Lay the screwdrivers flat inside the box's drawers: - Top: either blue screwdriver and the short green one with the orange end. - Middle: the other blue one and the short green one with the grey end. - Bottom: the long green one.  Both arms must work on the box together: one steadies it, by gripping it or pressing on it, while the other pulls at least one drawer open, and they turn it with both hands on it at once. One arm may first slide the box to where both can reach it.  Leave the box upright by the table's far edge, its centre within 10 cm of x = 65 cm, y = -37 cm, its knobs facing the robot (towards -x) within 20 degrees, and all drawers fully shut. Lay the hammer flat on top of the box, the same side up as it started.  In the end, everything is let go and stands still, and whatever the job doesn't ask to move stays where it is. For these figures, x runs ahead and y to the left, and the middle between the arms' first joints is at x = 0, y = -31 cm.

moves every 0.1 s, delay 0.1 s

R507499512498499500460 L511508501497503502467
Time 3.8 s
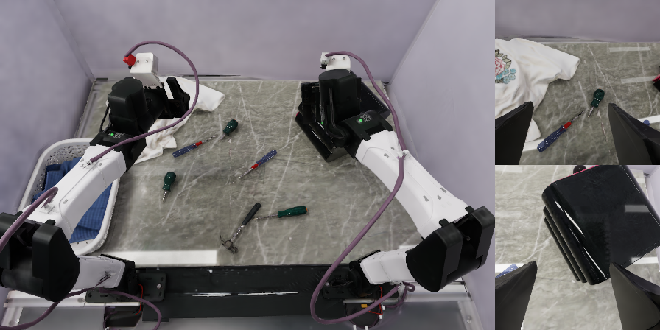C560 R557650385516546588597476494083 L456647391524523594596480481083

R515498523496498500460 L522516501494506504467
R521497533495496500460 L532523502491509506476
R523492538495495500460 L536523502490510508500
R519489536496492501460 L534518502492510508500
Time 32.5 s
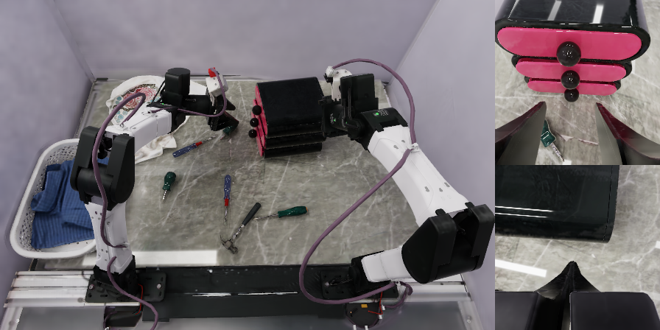C560 R556665379486569571598497522000 L498675397594526520521499402055

L512500503500502500500
L525501507501503500500
L535503511500505500500
L541516511497505501500
L535526508494503502500
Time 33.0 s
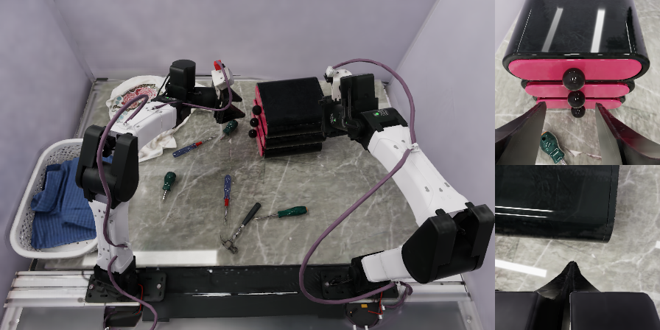C560 R556665379486569571598497522000 L507669400596522517516507402055

L527528506492500503500
L514523504492498503500
L506518505494497503500
L500517505494496503494
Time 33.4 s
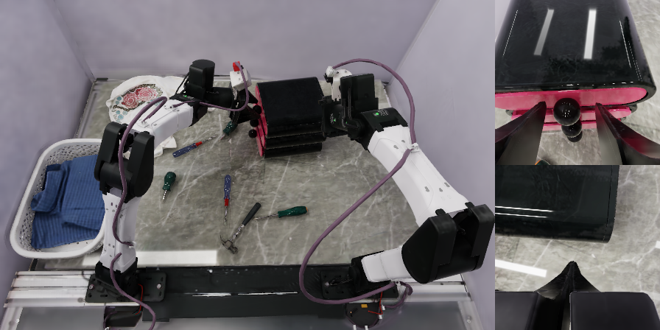C560 R556665379486569571598497522000 L515671400597523513512505401055

L498519505494496503494
R499514502500501500500 L498520504494496503490
R498528504500502500500 L499519504494497502494
R497538509499503500500 L499518504495497502460
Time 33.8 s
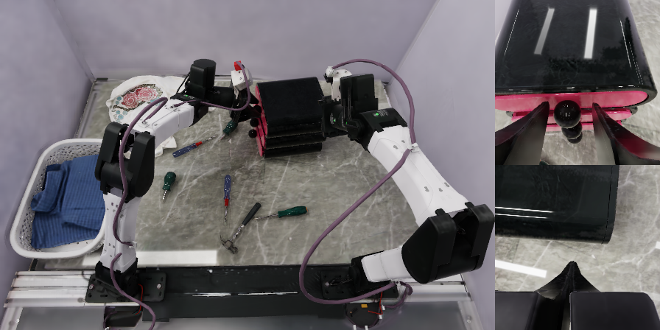C560 R556666379486569571598497522000 L515672401596523514513504401046

R496538514500503500500 L500514503496498502460
R495526522501503500500 L500507501498499501466
R495520525 L500506500498499501470
R501511527501499500500 L501506499498494501470
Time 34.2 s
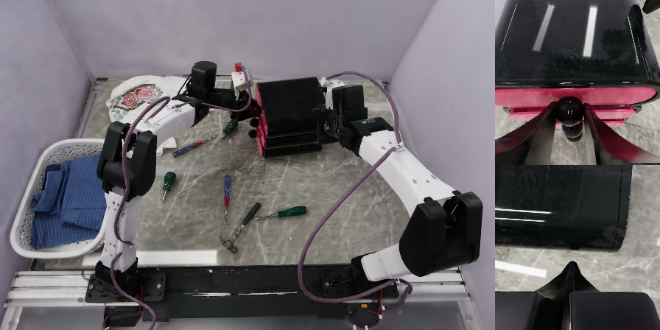C560 R555676382488570570598497520000 L515674401596524514514502401030

R507504529501496500500 L502506497498489501470
R513497536502493500500 L505506495498481500490
R516491544504490500500 L505506494498475500490
R515491546504487500500 L507506493497472500490
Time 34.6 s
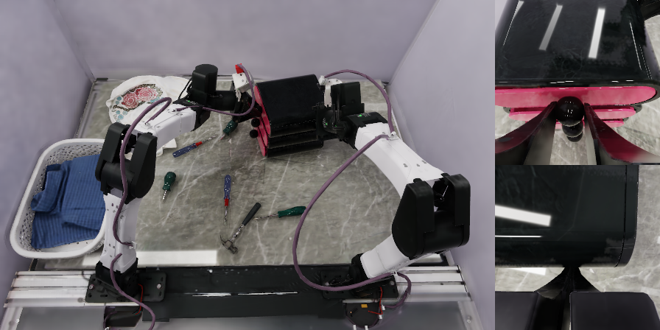C560 R558680388488572568598497521000 L516674401594524524524502403030

R512491545504484500500 L508506493496472500490
R508490544505482501500 L509506492496472500490
R505491543504482501500 L509506491496472500490
R501493542504482501500 L509506491496472500490
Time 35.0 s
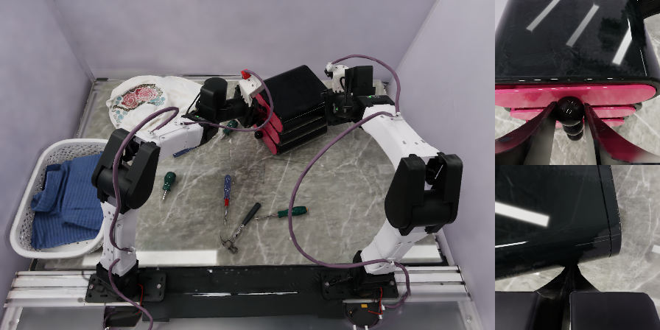C560 R565679402481571567595496530000 L520674401583523551552503415030

R498494542504482501500 L508506491495472499490
R495496541504482502500 L508506491495472499490
R492496540503482503500 L508506491495472499490
R488497537504482504500 L508506491495473499490
